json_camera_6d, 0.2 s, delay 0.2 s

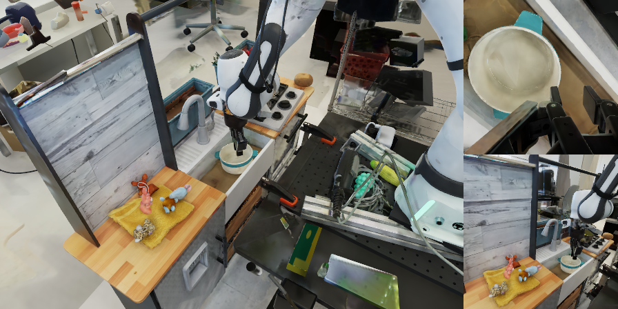R 24 -17 1109, 8 75 65, 24 62 -74, 30. Camera 926, 0 -71 -71
{"arm": {"position": [0.024, -0.017, 1.109], "rotation": [0.967, -0.216, 0.136, 0.244, 0.623, -0.744], "gripper": 0.030}}

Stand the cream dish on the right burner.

{"arm": {"position": [0.026, -0.021, 1.109], "rotation": [0.974, -0.202, 0.106, 0.213, 0.635, -0.743], "gripper": 0.030}}
